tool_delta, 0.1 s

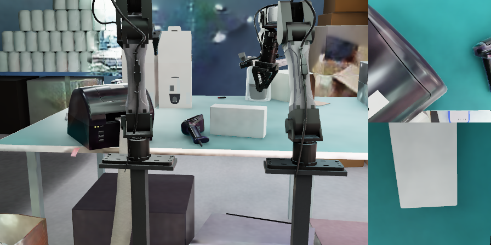R 278 187 1458, -14 99 4, 39 2 92, 94. L -143 62 1409, 7 89 45, 99 -2 -12, 94. Camera 369, 0 21 98, 100 1 0

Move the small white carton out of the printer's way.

R510504502501500492500
